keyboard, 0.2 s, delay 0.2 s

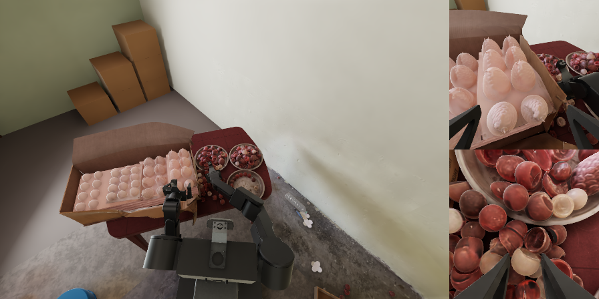R -66 1160 687, -8 85 52, 95 -9 30, 37. L -232 920 493, 5 36 93, 100 -1 -5, 99. Camera 1204, 1 78 63, 100 -1 0

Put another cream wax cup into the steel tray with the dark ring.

-
